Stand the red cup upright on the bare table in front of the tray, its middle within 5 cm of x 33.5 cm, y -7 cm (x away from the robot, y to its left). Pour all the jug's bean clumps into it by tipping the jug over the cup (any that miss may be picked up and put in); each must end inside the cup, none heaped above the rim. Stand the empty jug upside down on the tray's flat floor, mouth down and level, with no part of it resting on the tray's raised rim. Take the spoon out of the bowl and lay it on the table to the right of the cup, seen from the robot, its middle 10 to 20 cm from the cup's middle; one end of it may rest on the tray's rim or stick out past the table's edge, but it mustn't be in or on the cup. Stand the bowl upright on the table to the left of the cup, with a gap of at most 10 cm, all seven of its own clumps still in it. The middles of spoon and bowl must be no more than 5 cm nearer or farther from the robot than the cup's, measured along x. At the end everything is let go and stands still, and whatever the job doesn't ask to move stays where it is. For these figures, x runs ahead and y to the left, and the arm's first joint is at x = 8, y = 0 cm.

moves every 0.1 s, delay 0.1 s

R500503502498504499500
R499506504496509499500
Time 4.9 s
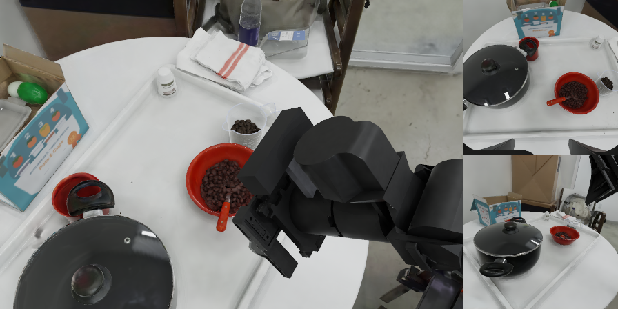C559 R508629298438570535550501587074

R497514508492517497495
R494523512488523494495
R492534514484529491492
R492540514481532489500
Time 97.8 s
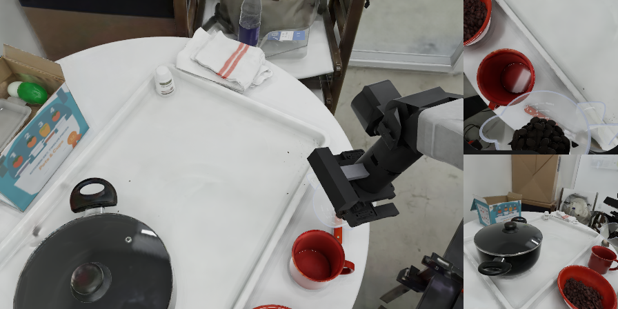C559 R551671322469594488460499592069

R525495477507492480490
R518494483505494486490
R513495486504496491490
R509495489503498494490
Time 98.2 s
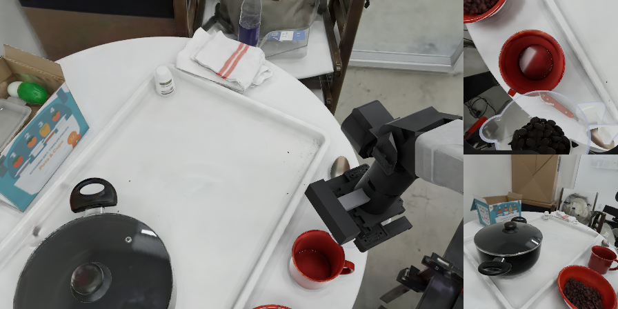C559 R556672317486599491452502588069

R506495490502498496490
R504494493502499498490
R503494493
R503494493
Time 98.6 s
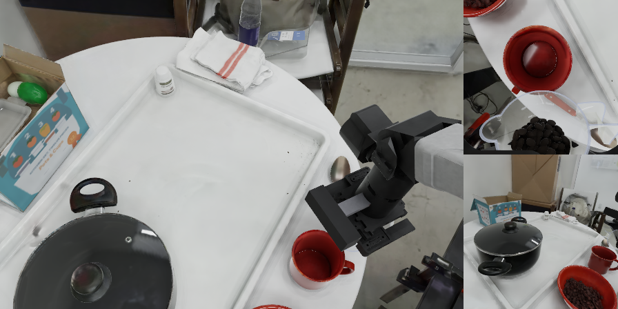C559 R557672316489599491451503587069

R503494493
R502495494
R502498495
R502501496
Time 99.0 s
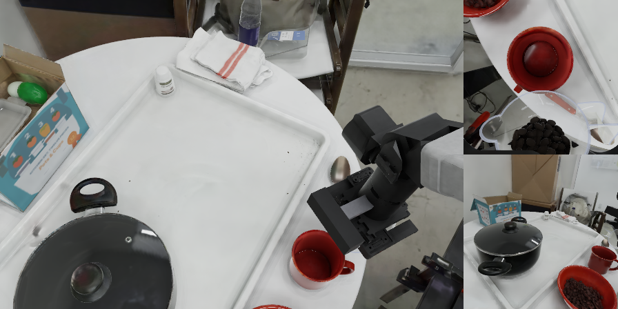C559 R558670315489599493450501587069

R502501497
hold
hold
hold
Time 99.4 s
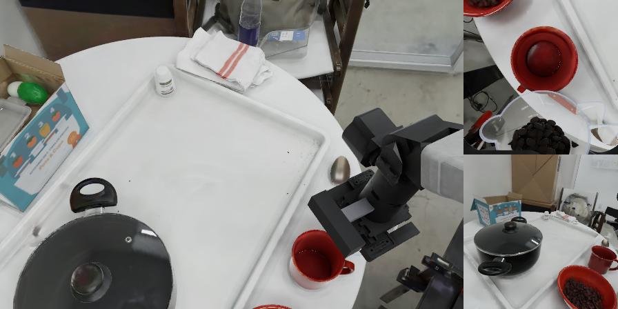C559 R558670314490599492450502587069

hold
R501499501502501497490
R502497502503501494490
R501494503506500489490
R501492505508500486490
R498489506511499482490
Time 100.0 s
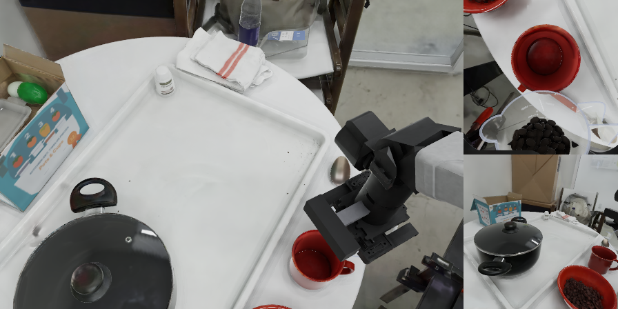C559 R558670314497600495449503586069

R497486507513499480490
R495485508515498480490
R495485509515498480490
R496488509513498482490
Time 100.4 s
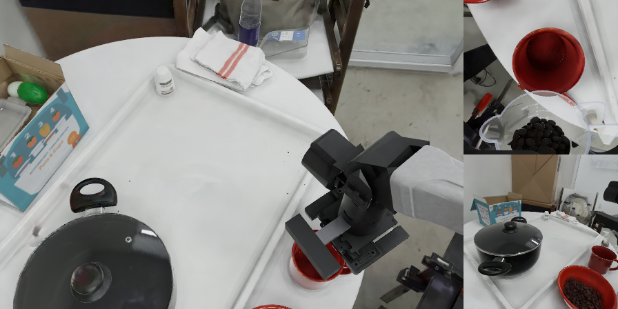C559 R555667313514599507444502583069

R496490508512498483490
R496490508511498485490
R496491508510498487490
R496491508509498488490
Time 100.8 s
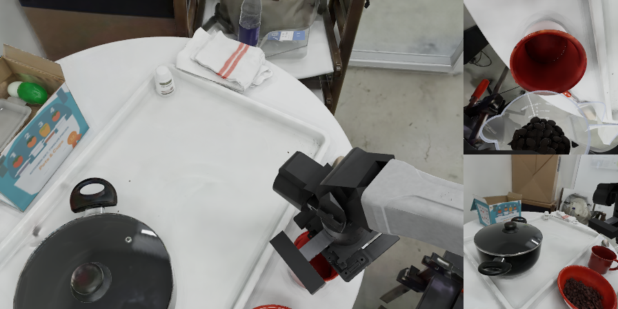C559 R553664314528594518440502580069

R496491508509498488490
R495491507510498488490
R494492506510497488490
R494492506510497489490
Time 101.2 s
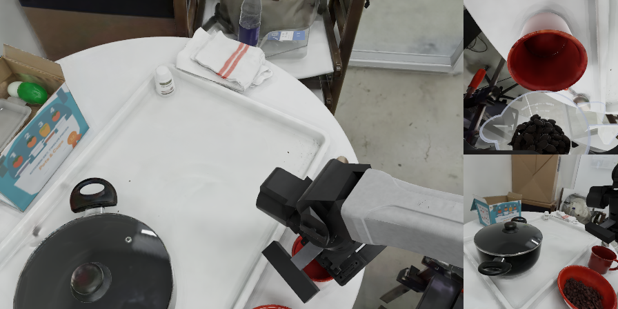C559 R552662314537589527437502578069

R494492506510497489490
R494492506510497489490
R493492506510497489490
R493493505511497489490
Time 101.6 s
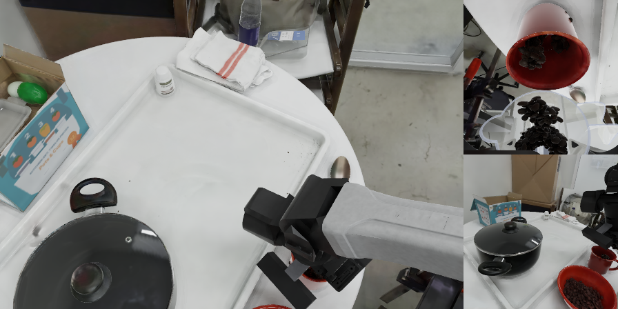C559 R551660314544583536434502575069

R492493505511497490490
R492493504511496490490
R492493503511496489490
R491494502511496489490
